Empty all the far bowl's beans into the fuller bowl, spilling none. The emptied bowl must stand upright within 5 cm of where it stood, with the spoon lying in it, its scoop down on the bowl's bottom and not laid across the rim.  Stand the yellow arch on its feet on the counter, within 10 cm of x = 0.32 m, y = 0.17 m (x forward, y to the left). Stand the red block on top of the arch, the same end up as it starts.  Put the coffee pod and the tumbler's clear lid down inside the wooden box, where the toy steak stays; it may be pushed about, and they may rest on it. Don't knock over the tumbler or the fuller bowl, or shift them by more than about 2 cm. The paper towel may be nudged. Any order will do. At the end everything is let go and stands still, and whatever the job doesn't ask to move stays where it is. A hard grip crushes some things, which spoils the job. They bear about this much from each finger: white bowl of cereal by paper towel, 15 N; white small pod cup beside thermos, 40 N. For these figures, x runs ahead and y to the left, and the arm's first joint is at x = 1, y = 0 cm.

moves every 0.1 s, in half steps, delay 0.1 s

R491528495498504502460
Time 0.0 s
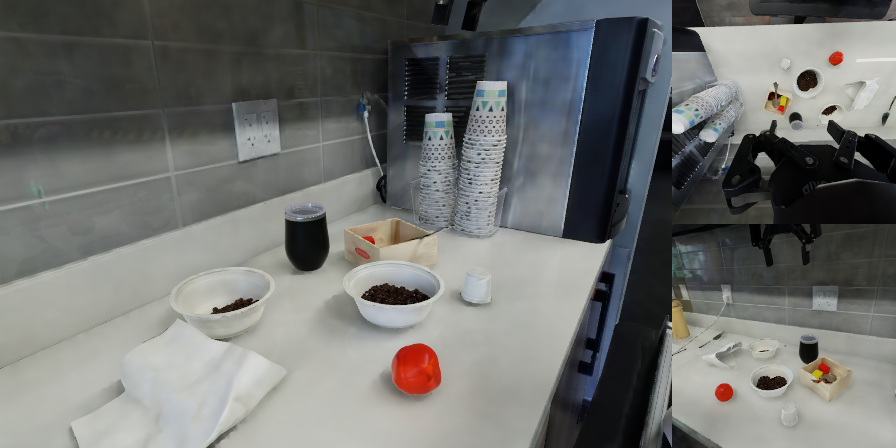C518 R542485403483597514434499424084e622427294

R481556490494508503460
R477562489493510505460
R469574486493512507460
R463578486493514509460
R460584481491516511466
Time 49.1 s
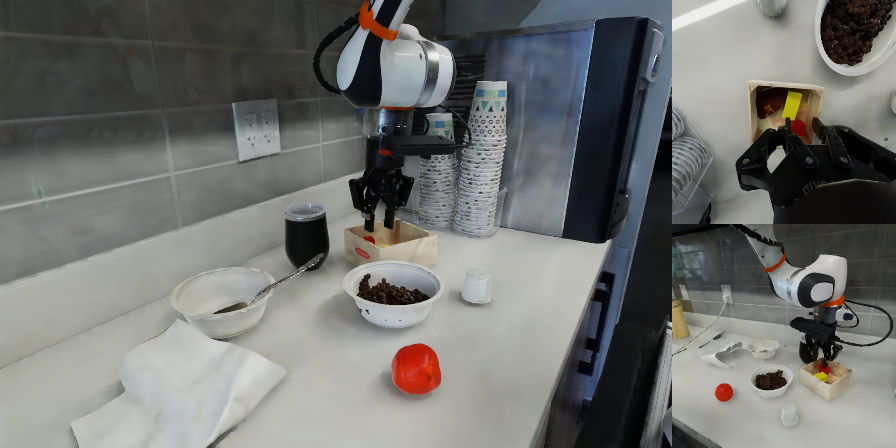C518 R519566435491600496415490448040e568430353

R513500493491494505500
R509498493492494503500
R503498490494496501500
R497498490494498501500
R493498489
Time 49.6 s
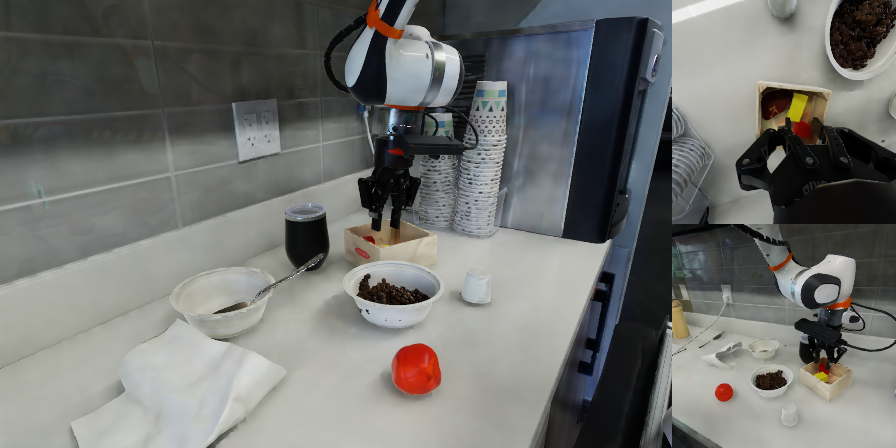C518 R522566435489599494417487446040e569430353

R495498489
R497498490
R497498494
R498496496
hold
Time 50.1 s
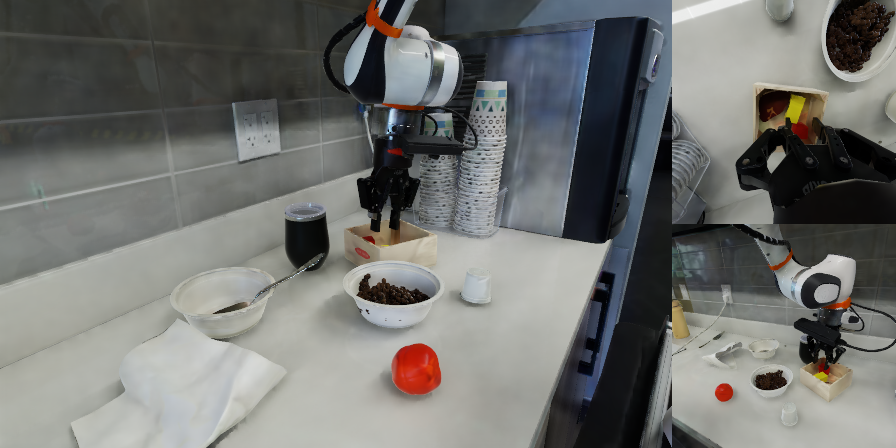C518 R521566434488599492417486446040e569430354

hold
hold
hold
R502514496502514498500
R507526495502530496500
R509540491503542494500
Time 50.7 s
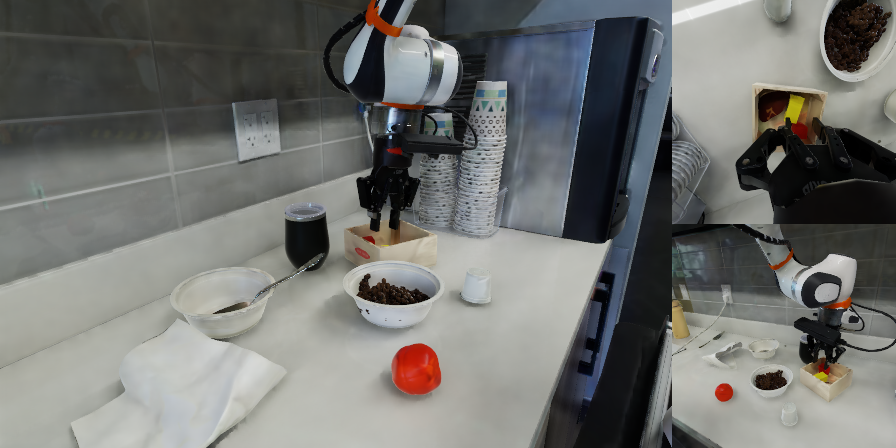C518 R521566434488599491416485448040e569430354

R511548491505548493500
R509542493507536495500
R504538496507526495500
R504532498506518497500
R504528502506514497500
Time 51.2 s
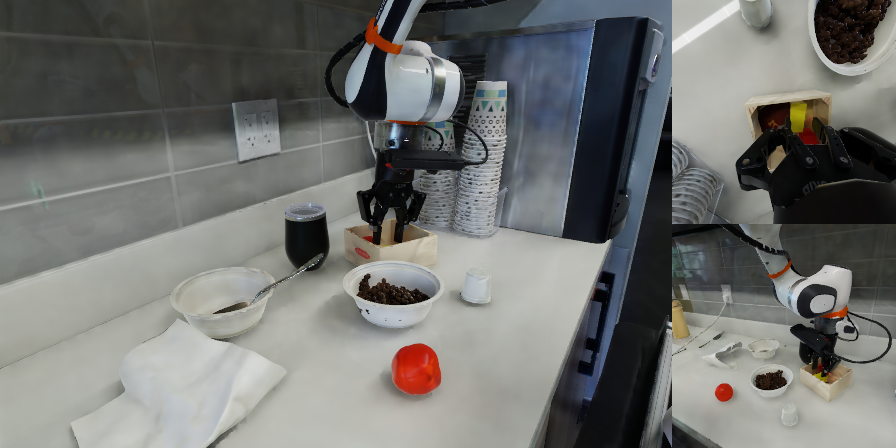C518 R522572432489599493407487465040e568432355

R504522502506510497500
R504520502506508497500
R502522502506506497500
R502524502506506499500
R500526502506506499500
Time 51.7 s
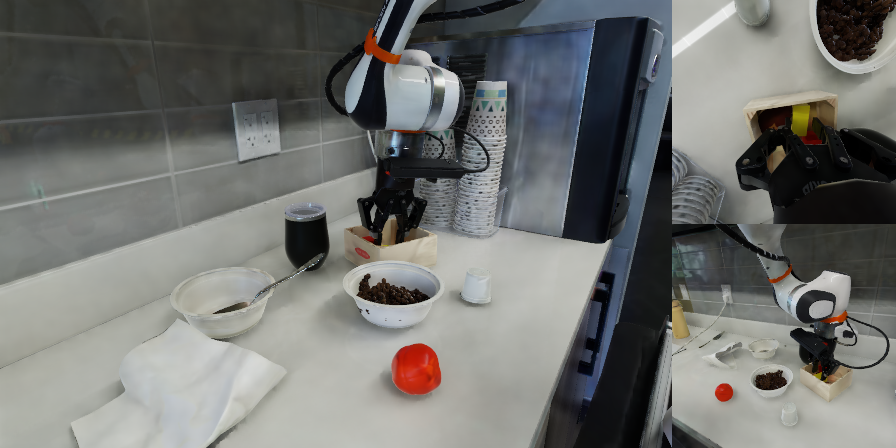C518 R523576432489599493406488467040e566433357

R500522502506504499500
R500516502506504499500
R498510502506502499500
R498506502506502499500
R496504502506502499500
